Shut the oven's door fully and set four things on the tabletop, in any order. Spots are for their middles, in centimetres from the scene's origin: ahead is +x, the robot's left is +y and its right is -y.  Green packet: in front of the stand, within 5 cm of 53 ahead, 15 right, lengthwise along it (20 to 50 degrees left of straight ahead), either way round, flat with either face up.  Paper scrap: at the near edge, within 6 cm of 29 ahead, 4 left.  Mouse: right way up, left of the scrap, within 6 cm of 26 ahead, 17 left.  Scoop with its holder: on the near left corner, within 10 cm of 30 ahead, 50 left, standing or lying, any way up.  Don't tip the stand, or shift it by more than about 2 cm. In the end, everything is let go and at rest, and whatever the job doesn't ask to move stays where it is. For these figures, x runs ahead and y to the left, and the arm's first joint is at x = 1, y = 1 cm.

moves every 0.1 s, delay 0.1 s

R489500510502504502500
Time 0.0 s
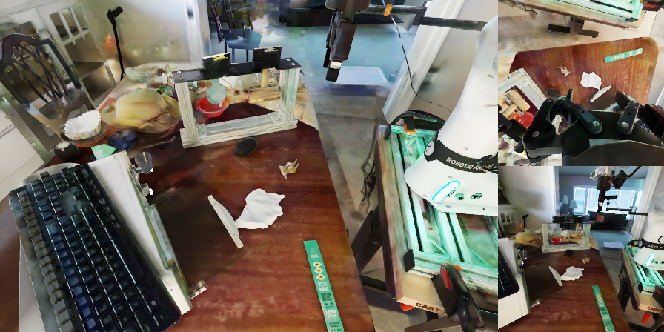C545 R543556376494599488482487403088e659464350

R478500521504508503500
R468500531505512505500
R471500531505511503500
R468499534506512503500
R465499536507513503500
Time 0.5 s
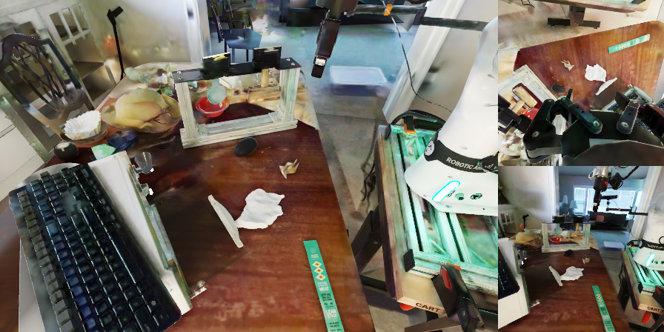C545 R535556383488599492472489405088e653461350

R461498539508514504500
R467498533507512502500
R466499534507512502500
R464498535507513503500
R460498539507514504500
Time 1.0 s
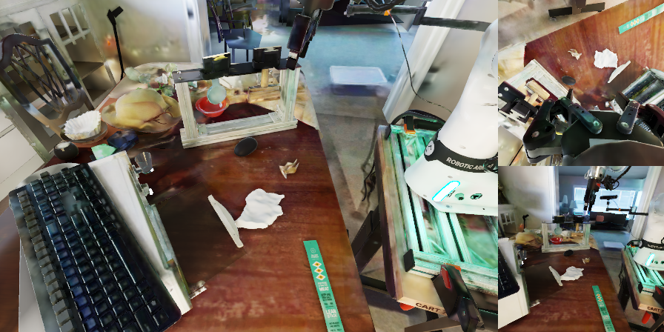C545 R525556394482598501458494409088e643458351

R467499533506512503500
R466499534506512503500
R464499535507513503500
R460498538508514504500
R466498532506511503500
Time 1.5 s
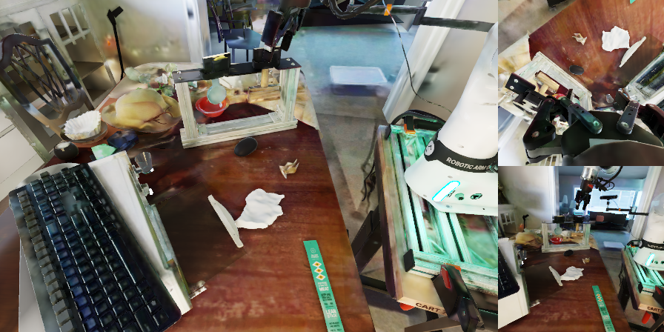C545 R515556404478597510446497416088e633456353

R465499533506512504500
R463499536506513504500
R460499539507514505500
R465499533506511504500
R464500533506511504500
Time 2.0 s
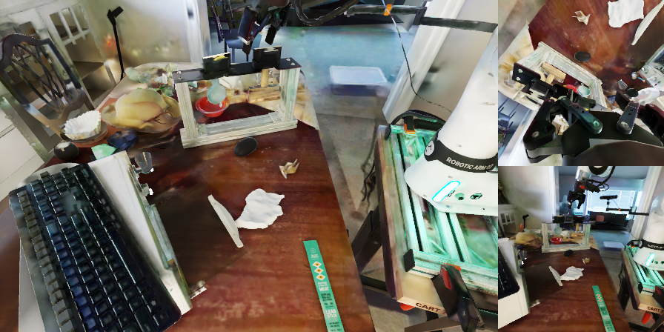C545 R504555416476595520434499425088e622455357

R462499535506512504500
R460498537506514505500
R465499532505512504500
R467500530505510504500
R470500526504509503500
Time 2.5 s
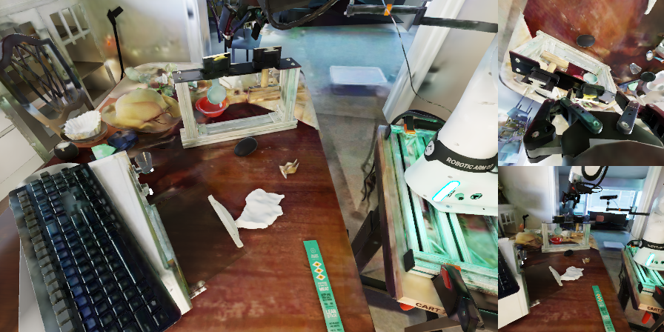C545 R493556427475592530423501436088e611456362

R473499524504508503500
R476498521504507503500
R479498519503506503500
R482498516503505503500
R484498514503504502500
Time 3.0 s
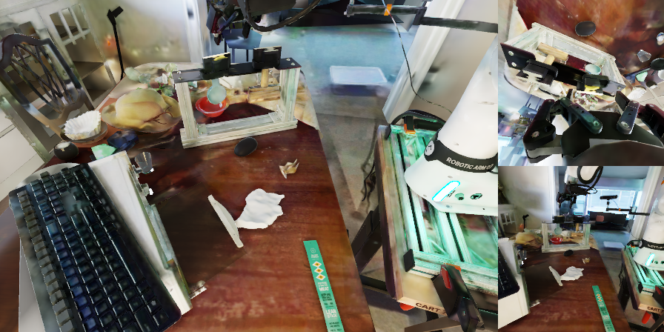C545 R487556433475590535419501442088e605457366

R486498513503504502500
R487498513502503502500
R487498513502503502500
R489498512502503501500
R491498510502502501500
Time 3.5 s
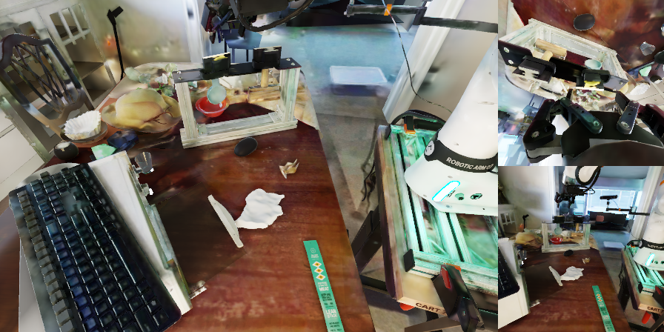C545 R484556436475589538416500445088e602458368

R493498507
R495498506
R496498506
R496498505
R497499504
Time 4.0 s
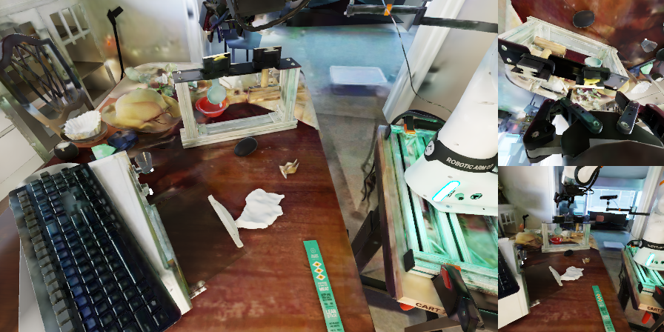C545 R482555437475589539416500446088e601458369

R498499503
hold
hold
hold
hold
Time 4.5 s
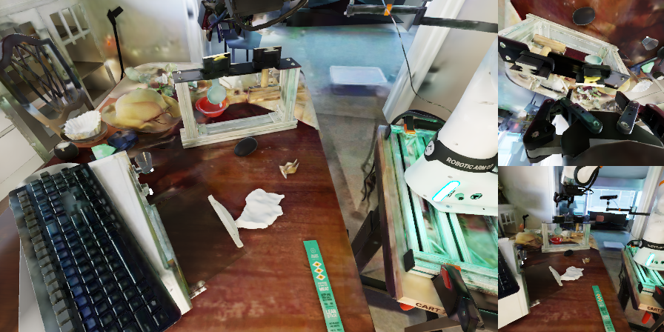C545 R482555438475588540416500446088e599459370

hold
R498515501500502500492
R496529503500503500492
R493538504500504500494
R490540505499503500500
R489535506
R488527507
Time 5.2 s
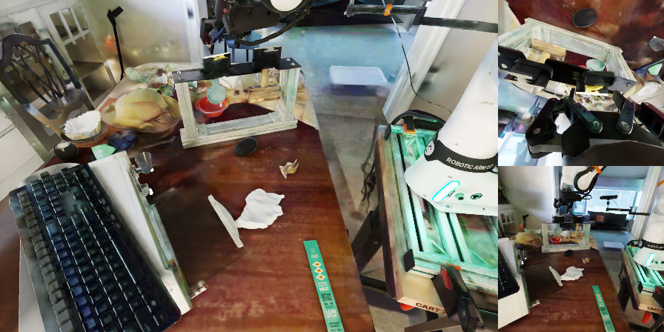C545 R481565439478589541414502450080e595460373

R490519508500501502500
R491514507
R492511506
R493509505
R493509504
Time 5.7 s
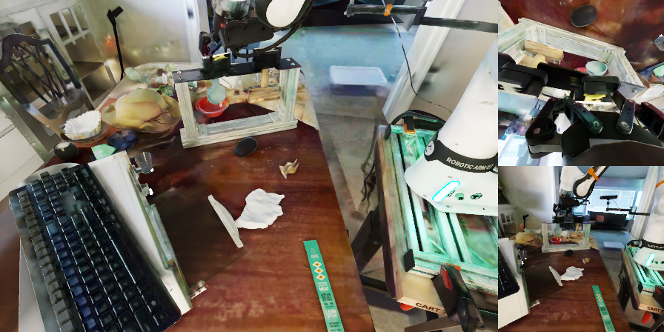C545 R479572442479589541413502451080e590463377

R493509504
R493509503
R494507502
R495504501
R496502500
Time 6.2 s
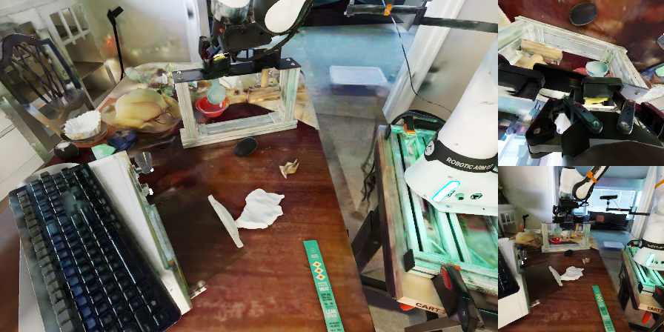C545 R478576443479589541413501451080e588465378

R496500500
R496500499
R497500499
R497500499
hold
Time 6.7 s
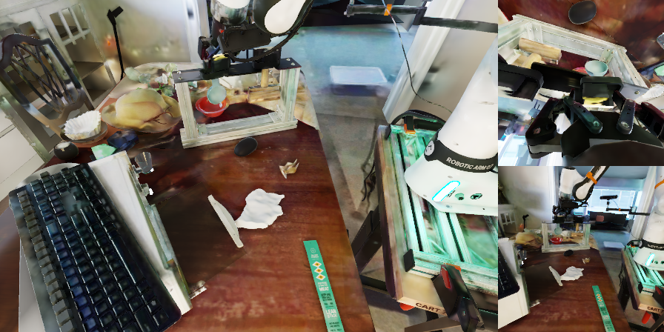C545 R478576443478588541413501451080e588465378

hold
hold
hold
R501500500500500500460
R501500500500500500460
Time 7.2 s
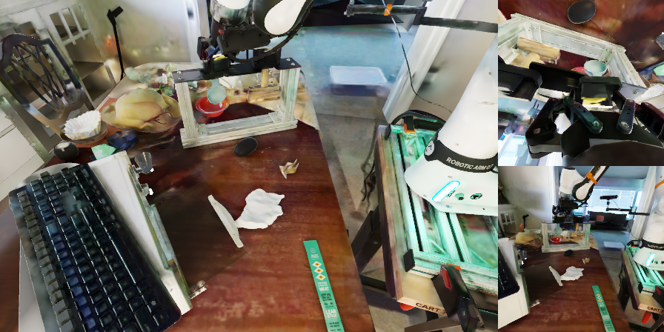C545 R477576443477588541413500451077e588465378

R501500500500500500460
R501500500500500500460
R501500500500500500460
R501500500500500500460
R501500500500500500460
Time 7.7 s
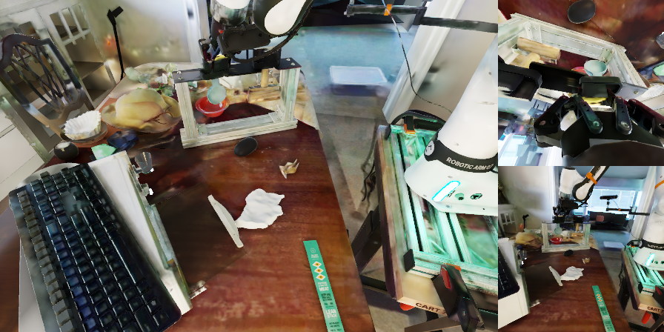C545 R477576443477588541413500451052e588465378

R501500500500500500460
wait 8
R503498493
R506496486
R511496472
R515496458
R516496456
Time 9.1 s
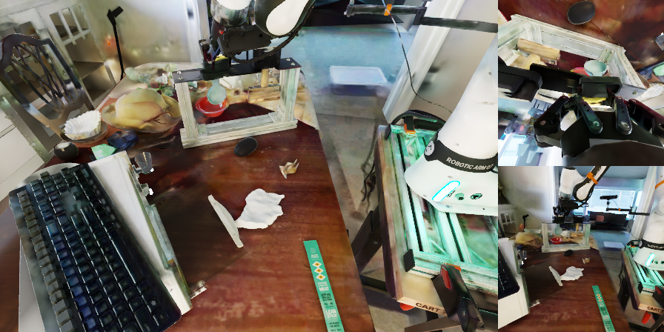C545 R478576441477588541413500451052e588464377

R518496451
R518495448
R520495447
R519493462
R520496464496502498490
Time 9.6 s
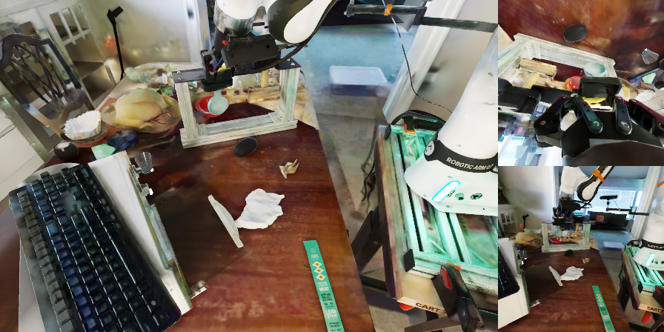C545 R481577422476589540413499450052e593461371

R521499464493503497490
R522504459490504496490
R518502466492502496490
R519504464490502494490
R520506462488502493490
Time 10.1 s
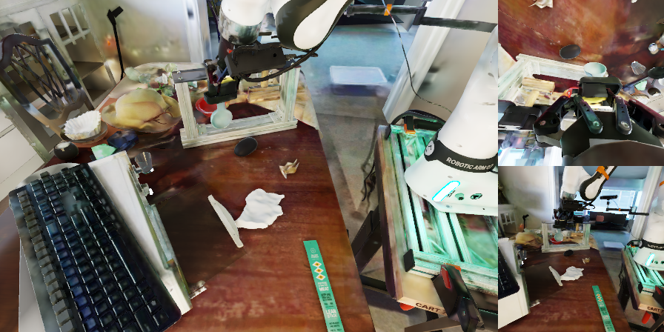C545 R485580410478592532412495453052e596459368

R522508456485503492490
R518504465489502494490
R519505463488502494490
R520506460487502494490
R522509454485502493490
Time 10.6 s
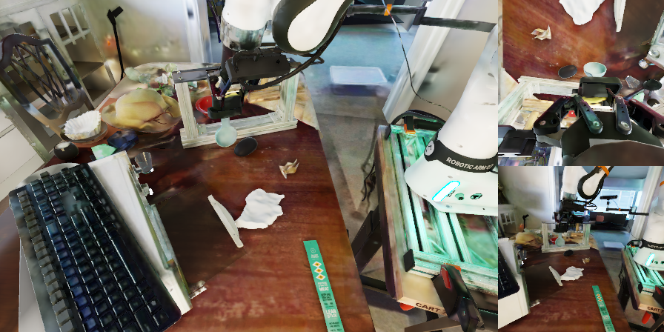C545 R488585399483597519409492458052e596459366

R518505463488501494490
R518505461488501494490
R518506459486501494490
R520508453484501493490
R517505462487500494490
